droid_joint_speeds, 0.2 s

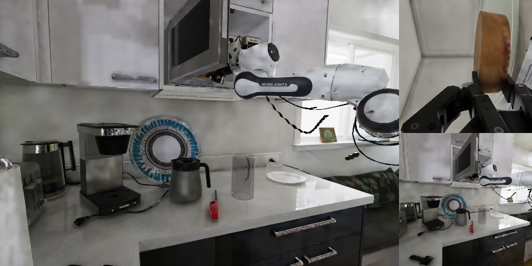R joints 12 36 16 -45 -28 168 -72, 834 320 596, 94 33 -4, -4 -1 -100, 31. Camera -58 701 376, 93 -35 -8, -35 -94 1

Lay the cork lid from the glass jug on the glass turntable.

[-0.02, -0.05, 0.00, -0.10, 0.02, 0.05, 0.00, 0.32]
